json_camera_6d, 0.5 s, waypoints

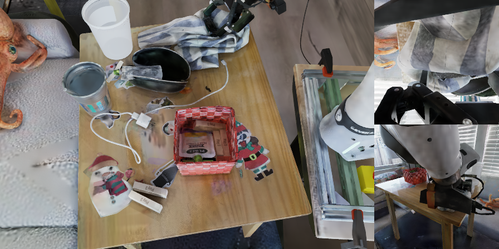R 68 -278 816, -70 54 47, 36 83 -42, 81. Camera 660, -1 -45 -89
{"arm": {"position": [0.068, -0.278, 0.816], "rotation": [0.614, 0.125, 0.779, 0.361, 0.834, -0.418], "gripper": 0.081}}

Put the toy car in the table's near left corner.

{"arm": {"position": [0.064, -0.265, 0.833], "rotation": [0.630, 0.104, 0.770, 0.377, 0.826, -0.420], "gripper": 0.080}}
